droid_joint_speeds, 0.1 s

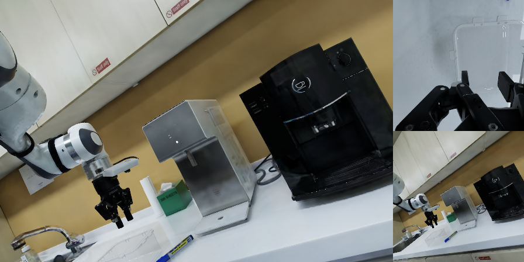R joints 14 23 14 -94 -6 117 -60, 597 290 141, -1 0 -100, -100 3 1, 44. Camera 31 -296 272, 93 36 3, 33 -82 -46

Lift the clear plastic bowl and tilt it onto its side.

[-0.01, 0.09, 0.02, 0.12, 0.01, -0.01, -0.12, 0.50]
